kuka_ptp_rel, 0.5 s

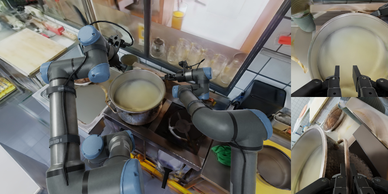R joints -55 -137 -76 -21 145 6, 615 232 196, -19 87 -46, 65 -24 -72, 9. L joints -45 -54 -111 -85 71 41, 369 371 414, 45 0 -89, 0 -100 0, 22. Camera -88 -62 1006, 50 31 -81, 53 -85 0

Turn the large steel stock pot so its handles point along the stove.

R: PTP_REL {A1 -0.56, A2 3.69, A3 -8.43, A4 10.32, A5 -3.64, A6 8.01}
R: GRIP(0.0)
L: GRIP(21.8)
